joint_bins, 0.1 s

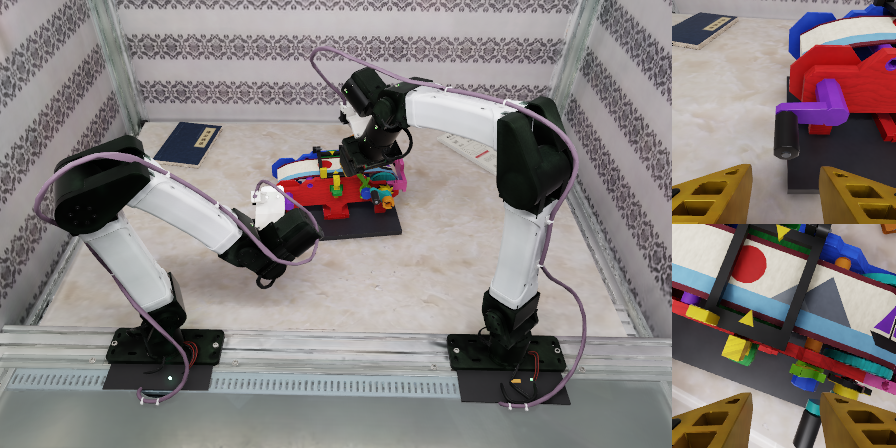R joints 41 96 83 -48 6 12, 323 -45 169, 43 23 -87, 47 -88 0, 34. L joints -68 79 26 -2 -63 -52, 234 132 93, 93 11 -36, 12 -99 0, 33. Camera -534 -14 820, 73 2 -69, 2 -100 0

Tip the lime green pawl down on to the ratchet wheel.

128 128 128 128 128 128 93 128 128 128 128 128 128 92
